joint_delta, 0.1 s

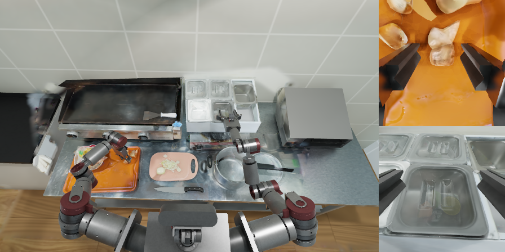R joints 141 -89 -87 -80 -10 62 11, 702 -230 361, 94 6 -34, 6 -100 0, 80. L joints 34 60 -30 -50 -65 78 -3, 486 461 28, -1 0 -100, -46 -89 0, 49. Camera -109 -4 1399, 55 1 -83, 3 -100 1

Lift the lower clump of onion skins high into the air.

R500500500500500500500501 L505507503513502488504493
